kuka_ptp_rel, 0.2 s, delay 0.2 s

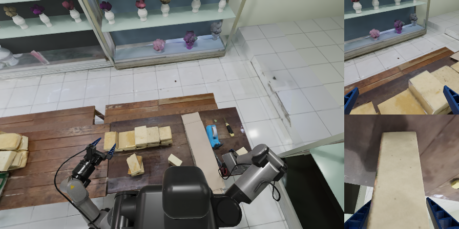R joints 79 -145 -25 -121 156 -56 77, 297 -489 106, 31 -51 -80, 85 53 0, 65. L joints 14 32 58 -120 -80 -72 -46, 339 414 368, 89 -36 -27, -38 -93 -1, 101. Camera 74 8 1259, 45 0 -89, -2 -100 -1

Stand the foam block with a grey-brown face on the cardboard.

R: PTP_REL {A1 0.68, A2 -0.14, A3 -0.21, A4 0.06, A5 0.81, A6 -0.33, A7 0.48}
R: GRIP(24.9)
